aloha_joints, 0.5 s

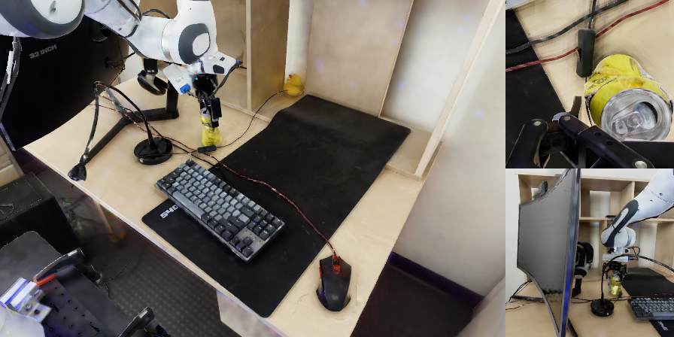R joints 13 45 -2 -85 1 130 38, 704 143 87, 0 0 -100, 46 89 0, 88. Camera 86 -467 633, 61 44 -66, 58 -82 -1
[0.230, 0.777, -0.039, -1.483, 0.023, 2.272, 0.655, 1.00]

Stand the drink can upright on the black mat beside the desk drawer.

[0.230, 0.769, -0.038, -1.496, 0.028, 2.276, 0.654, 1.00]
